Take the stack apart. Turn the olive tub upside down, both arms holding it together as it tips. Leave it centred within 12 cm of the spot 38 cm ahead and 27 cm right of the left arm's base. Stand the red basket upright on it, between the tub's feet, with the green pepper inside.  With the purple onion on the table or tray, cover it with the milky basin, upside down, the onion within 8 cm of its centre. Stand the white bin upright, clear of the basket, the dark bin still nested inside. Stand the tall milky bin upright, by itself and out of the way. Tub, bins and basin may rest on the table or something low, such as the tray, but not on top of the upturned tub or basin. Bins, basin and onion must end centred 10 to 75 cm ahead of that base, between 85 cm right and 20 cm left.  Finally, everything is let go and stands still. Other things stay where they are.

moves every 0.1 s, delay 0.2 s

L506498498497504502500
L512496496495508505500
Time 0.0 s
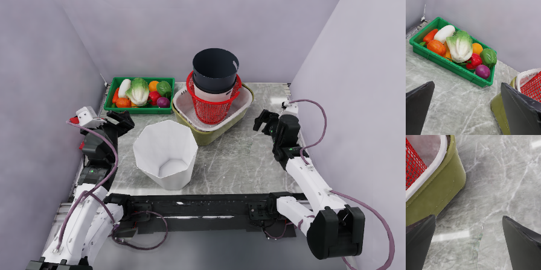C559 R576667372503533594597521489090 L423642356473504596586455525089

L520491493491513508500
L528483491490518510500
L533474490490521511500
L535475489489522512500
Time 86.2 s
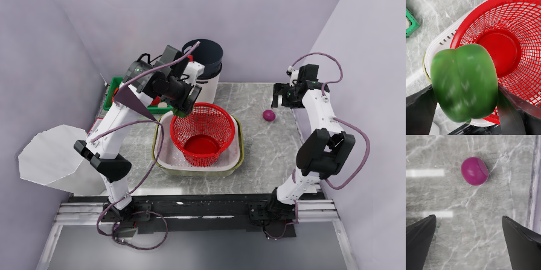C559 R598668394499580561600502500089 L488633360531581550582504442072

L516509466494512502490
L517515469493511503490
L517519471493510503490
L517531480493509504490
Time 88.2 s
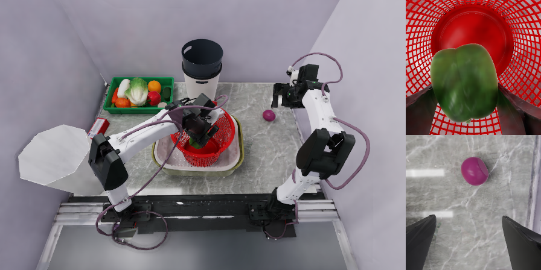C559 R598668394499580561600502500089 L503675349530590531569502428072

L506527503501502497490
L504528501
L504527500
L503528499
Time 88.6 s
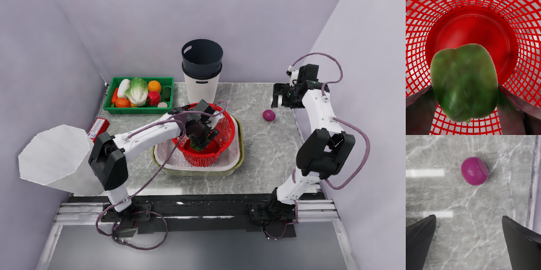C559 R598668394499580561600502500089 L504680350531589532569501428072

L502523499
L502521499
L502521499
L501523497
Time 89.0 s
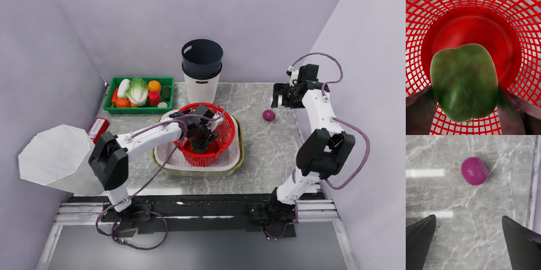C559 R598668394499580561600502500089 L505685351533588533569501428072

L500524497
L500525496
L499526496497501501490
L499524496497502502490
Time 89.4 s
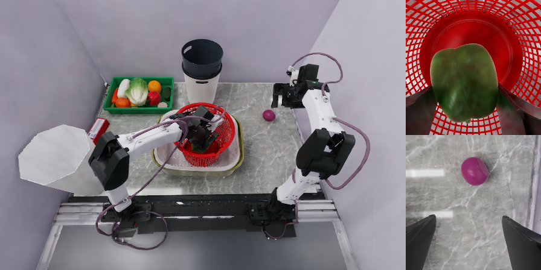C559 R598668394499580561600502500089 L505687351534588534569501428072

L499521496497501502490
L499520496497502502490
L498518496497501501516
L498518496497501501516
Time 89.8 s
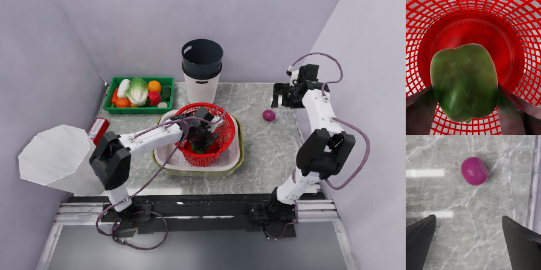C559 R598668394499580561600502500089 L505688351534588534569501428072

L498518496497501502516
L498517495497502502500
L499512497
L499506498
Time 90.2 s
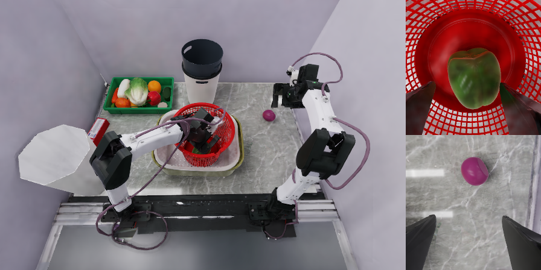C559 R598668394499580561600502500089 L505690350533588533569501428087

hold
hold
hold
hold
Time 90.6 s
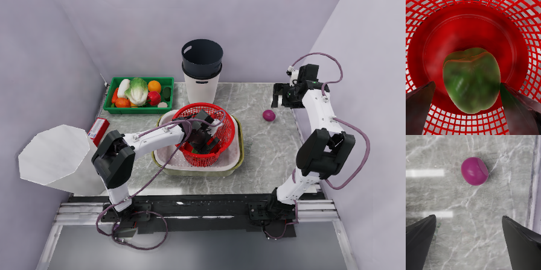C559 R598668394499580561600502500089 L505693350533589531568500427087

hold
L500484500
L500469500
L499450499500499500494
L500433501501499499494
L496425498502499498494
L490425492
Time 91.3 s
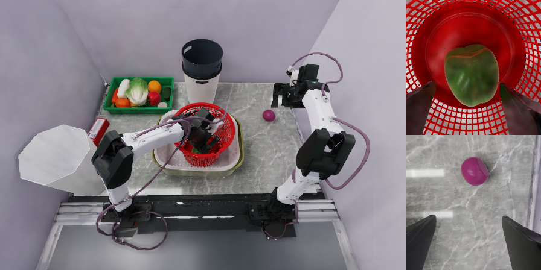C559 R598668394499580561600502500089 L506686350533589531568500427082

L484426486
L482424484
L480421483
L479422481
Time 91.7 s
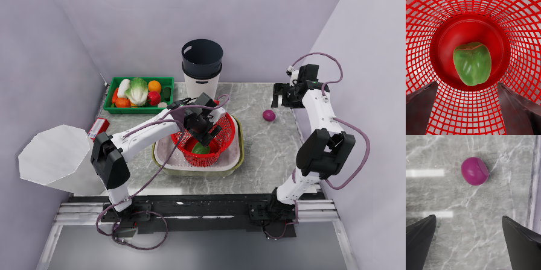C559 R598668394499580561600502500089 L506670351533589531568500427080

L480423481502501498479
L483428482502502497479
L486457478502509496482
L489481475502515495500
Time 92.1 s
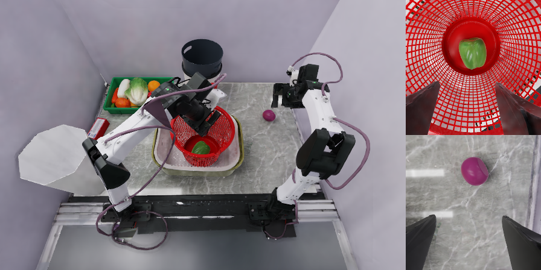C559 R598668394499580561600502500089 L503642348539584537568501427060

L490502471503520494500
L494497472506523489500
L500485476511524483500
L505480480513525479500
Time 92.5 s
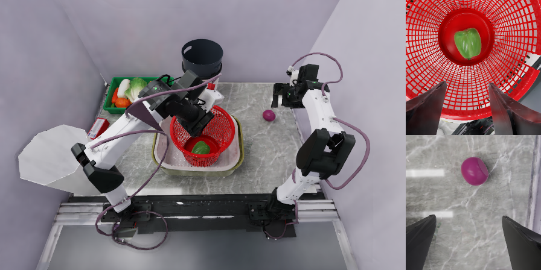C559 R598668394499580561600502500089 L499644340544585528556498417057

L505483482513525480500
L505486483512525480500
L506487483512525481500
L506488482511526481500
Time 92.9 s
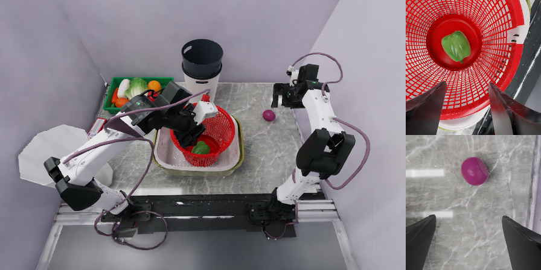C559 R598668394499580561600502500089 L498644333562576522536498407057

L506487480511526481500
L505486480511525482500
L505486484509520485500
L505486485508518486500
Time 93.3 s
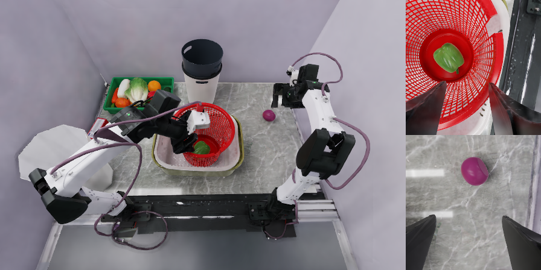C559 R598668394499580561600502500089 L498645328575565511514501401057

L504487487507516487500
L502490487506515488500
L501490487506513489500
L501489487506513489500
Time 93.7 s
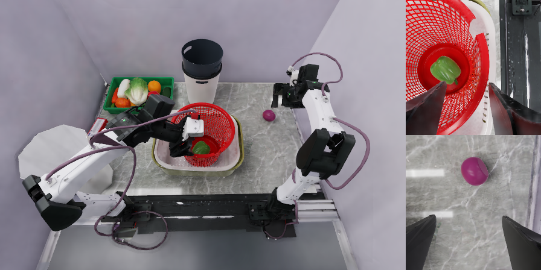C559 R598668394499580561600502500089 L499645325581559504501505400057

L500489487506513490500
L500490488505511491500
L500490491504508492500
L500491493502506494500
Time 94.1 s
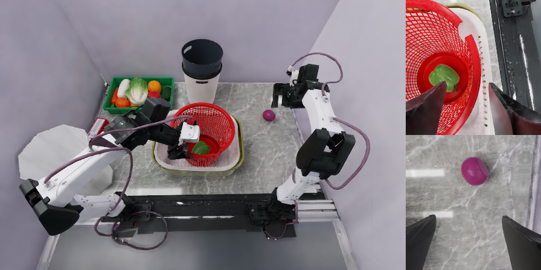C559 R598668394499580561600502500089 L499645322585553496490510401057

L499490495502504495500
L499490496501502496500
L499491496501502497500
L499491496501501497500
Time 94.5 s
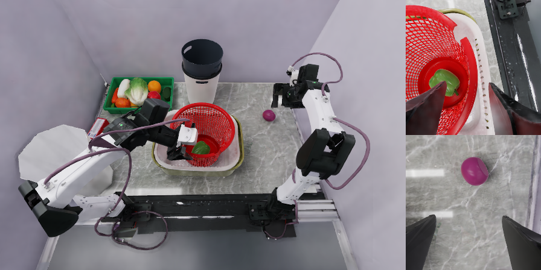C559 R598668394499580561600502500089 L499645321586551494486511402057

L499491497501501497500
L499493498
L500495499
hold
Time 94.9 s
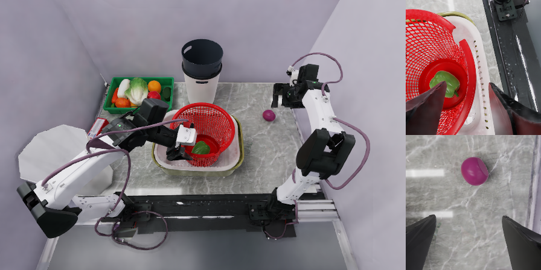C559 R598668394499580561600501500089 L499643320587549493485512402057

hold
hold
L507507501
L514514501
L513515501
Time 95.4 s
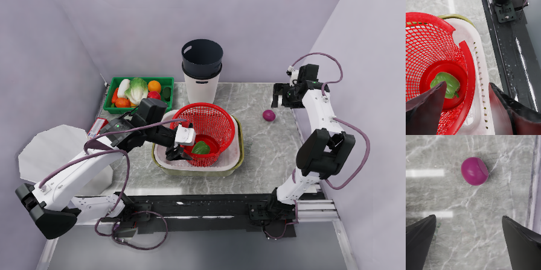C559 R598668394499580561600501500089 L499642320588548493485513402057

L513522500
L512523502499498502500
L513525503498498503500
L511522503498498503500
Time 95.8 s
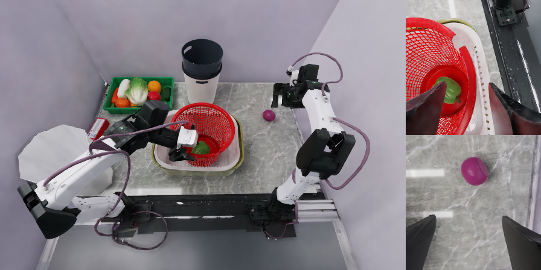C559 R598668394499580561600501500089 L502644320589546493484514402057

L509519504499497503500
L507519503499497503500
L506520501499497503500
L506520501499498503500
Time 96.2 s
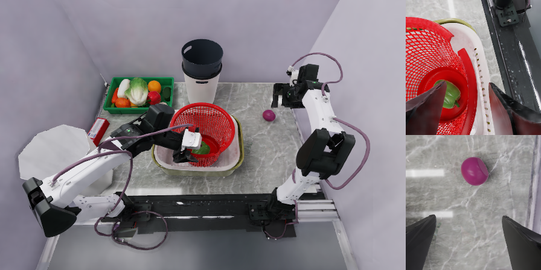C559 R598668394499580561600501500089 L504648320589546492484514402057

L506519501499498503500
L505517502499498503500
L504515502499498503500
L503514502499497504500
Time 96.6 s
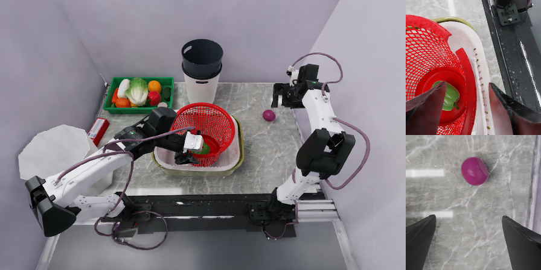C559 R598668394499580561600501500089 L505651320589546492484514402057

L502513501498498504500
L502513501498498504500
L502513501498498504500
L501513501498498504500
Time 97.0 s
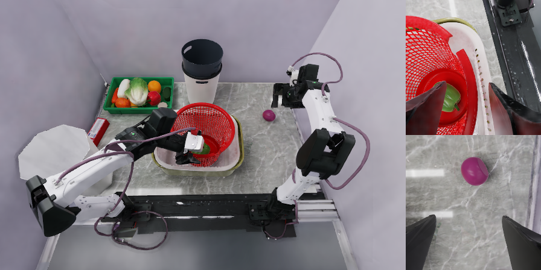C559 R598668394499580561600501500089 L506651320589545493485515402057

L501512500498498503500
L500508500499498502500
L500504500
hold
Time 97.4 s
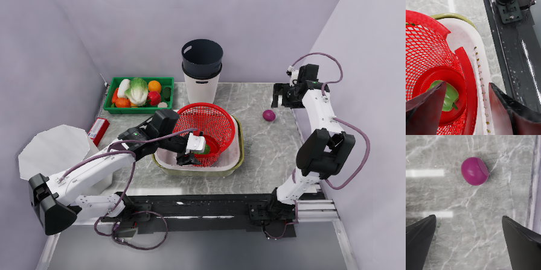C559 R598668394499580561600501500089 L506654320588548493485513402057

hold
hold
hold
hold
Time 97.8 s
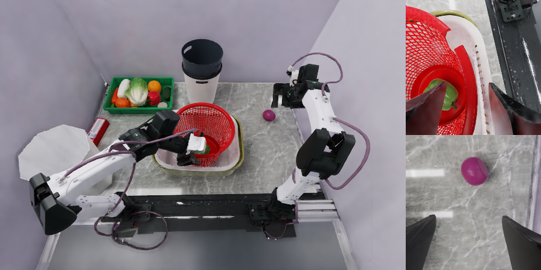C559 R598668394499580561600501500089 L506655320587548494487513402057

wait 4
L500498499
hold
L500498500
hold
hold
L500498500
hold
L499498500500501500460
L499498500500501500460
L500498500500501500460
L500498500500500500480
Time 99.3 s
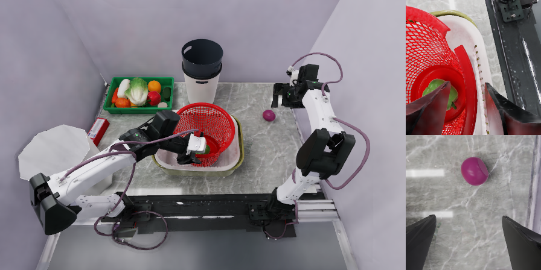C559 R598668394499580561600501500089 L506655320587548494486513402033

L500498500500500500484
L500498500500500500484
L500498500500500500484
L500484500
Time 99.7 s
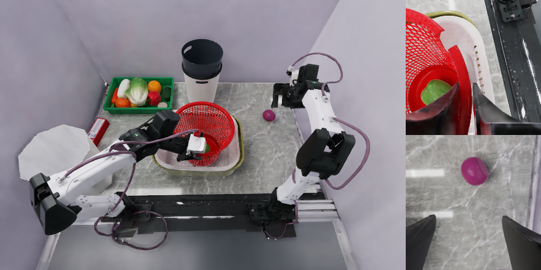C559 R598668394499580561600501500089 L506655320587548494486513402016

L500470500
L500456500
L501449502
L501459503
L501460502
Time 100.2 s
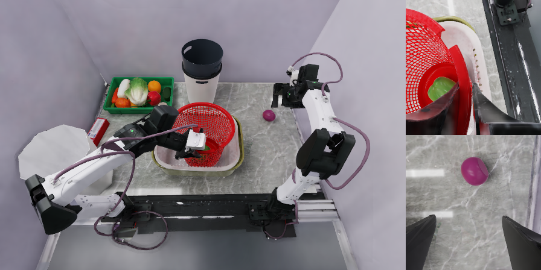C559 R598668394499580561600501500089 L506645319587548494486512402015

L500461500
L500460500
L499455501
L498454500
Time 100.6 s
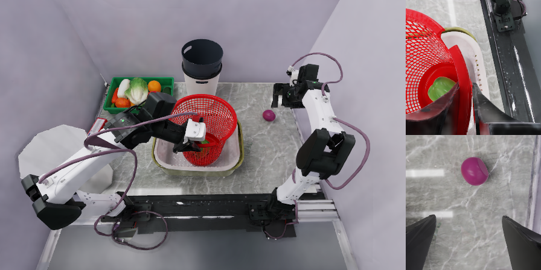C559 R598668394499580561600501500089 L505632319587549493486511402015

L498456500
L498456500
L496457500500500500490
L496459501
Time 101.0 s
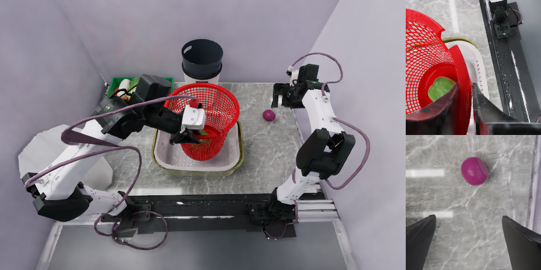C559 R598668394499580561600501500089 L504618319587548494486512402015

L487467512500492500490
L479475522500485501490
L480488522499485501490
L479495529500481501490
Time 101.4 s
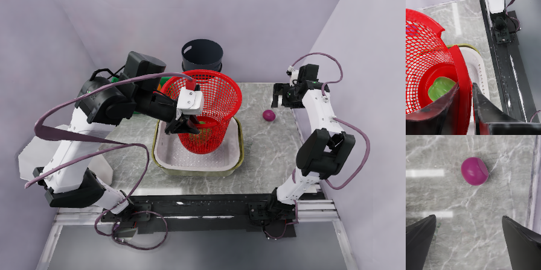C559 R598668394499580561600501500089 L503606319588547496489513401015

L479502535501478501490
L474504543502474500490
L470501547504471499490
R490495499500495500500 L470496548506470498490
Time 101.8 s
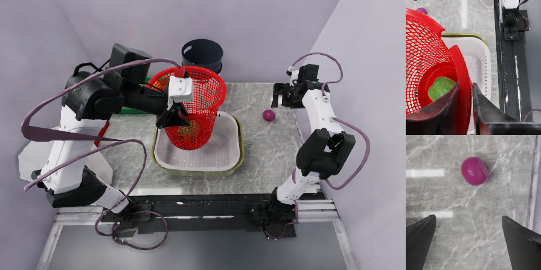C559 R598668394499580561600501500089 L494607327585551511508508401015

R480490499501490501500 L471492549508470497490
R467483497502483502491 L472493550508471497490
R456476496503477503491 L471495550508471498490
R458475497503479503493 L478494542508477498490
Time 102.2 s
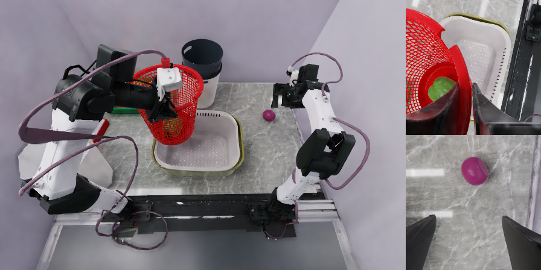C559 R596668394497580560600502503088 L485609337578553533534508406015

R457473497504477503494 L475496541508477498490
R457475496504477503495 L471496541508476498490
R462481495503479503500 L473496536508479498490
R459481494503478503495 L470496537509478498490
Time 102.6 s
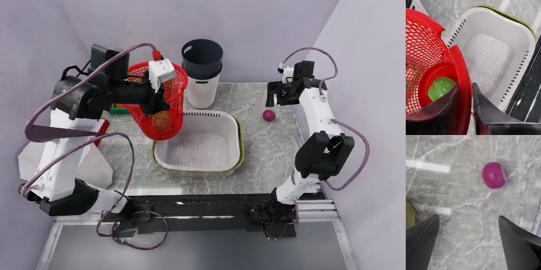C559 R587663393485578561598503520078 L478611345571554546550508414015

R458481494503477504495 L468499537508478499490
R461481495503479503500 L469500536508479499490
R459482495503478504495 L464503537508478499490
R459485494503478504495 L463505537507478500490
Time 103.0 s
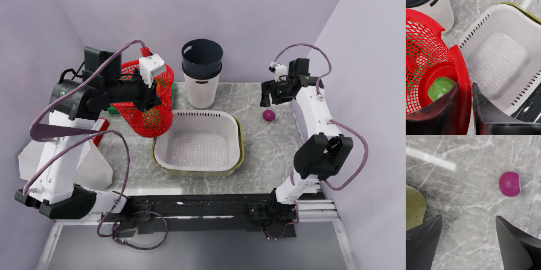C559 R577659392473576558593505537073 L470613352561553559565509425015

R460488494502478504500 L461507536507478500490
R459491494502478504500 L458510536506478500490
R458492494502477504500 L458512536506478501490
R458495495501477504500 L458509536507478500490
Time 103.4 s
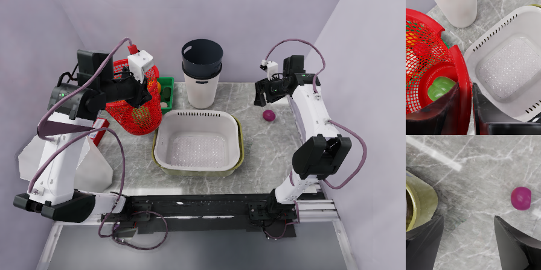C559 R566655391460573555584505555068 L459618360547553570579510439015

R457499495500477504494 L458513534507479501490
R457502496500477504494 L459512533509480501490
R458508496499477504495 L459512532510481501490
R457511495499477504500 L463514527511484501490
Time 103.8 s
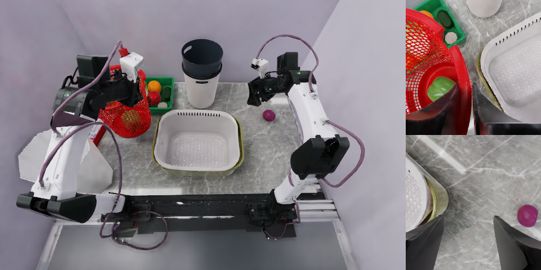C559 R556651390449570550572504569063 L448627367534556576588509454015

R457510495499476504500 L466516525512487501490
R459509495499477504500 L471516521512490501490
R457509495500476504500 L476518518512492501490
R456512494500476504500 L479519517512494502490
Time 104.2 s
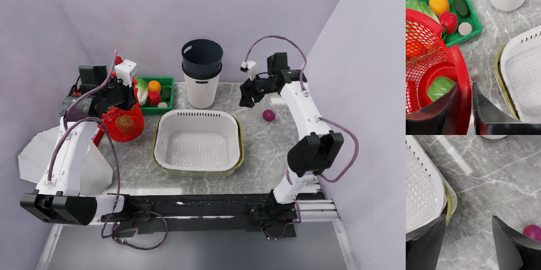C559 R546653388439569540558504582063 L438638371524557578593509465015

R459512493499478504500 L483517515512496502490
R456515493499476505500 L484518514512498502490
R455516493499475505500 L485519514513499502490
R460516493499478504500 L487513513513499502490
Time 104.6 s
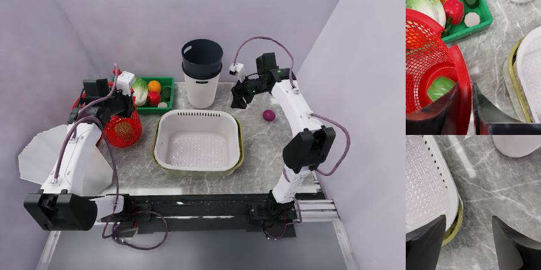C559 R537655387433567531544503590063 L435649371521558579595508469015

R461517492499478504500 L490507513513500503490
R465515491498480504500 L492500513512500503490
R467513493498482504500 L493503511510499502490
R470513493498483504500 L494504509508499502490
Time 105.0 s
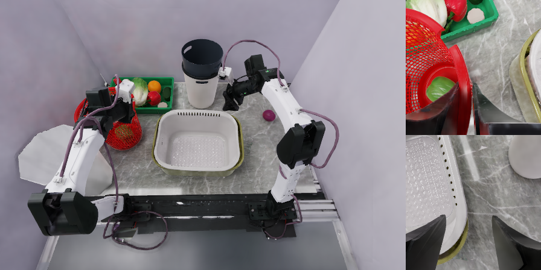C559 R527659387427566519527501596063 L432656372521555581595509469015

R476512492497487504500 L495504507506499501490
R479511491497488504500 L495505506505499501490
R481509492496490504500 L495506505504499500490
R481510492496490503500 L496508505504499500490
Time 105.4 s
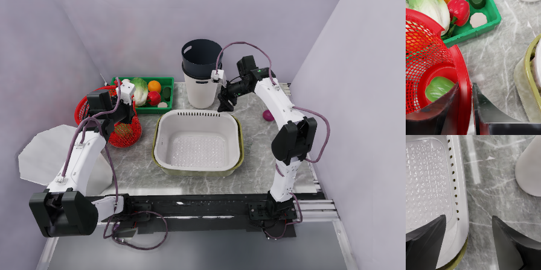C559 R521661386424564511515500599063 L432658373521551583594512469015

R480511492496490503500 L496509504503499500490
R480512491496490503500 L497510503
R481511491496490503500 L497511502
R483509492495491503500 L497511502
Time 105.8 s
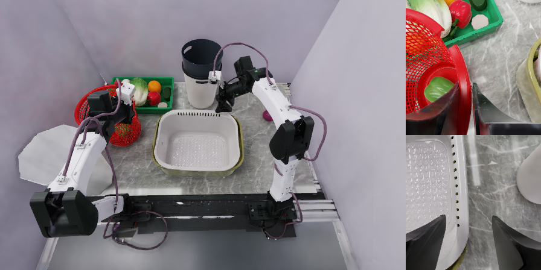C559 R518662386423564508509499600063 L431659374520550584594514469015

R486508493495493503500 L497510501
R488507493495494503500 L497509501
R490507492495495502500 L497509501500498499539
R490507492494495502500 L497509501500498499539
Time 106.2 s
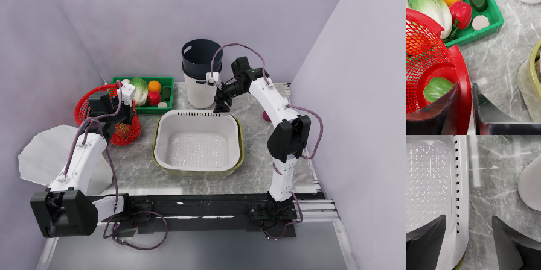C559 R516663386423563506506498600063 L431659374521549585594515469015

R490507492494495502500 L497509501500498499535
R491507493495496502500 L497506501
R495506494496497502500 L497501502
R498502496 L498498503
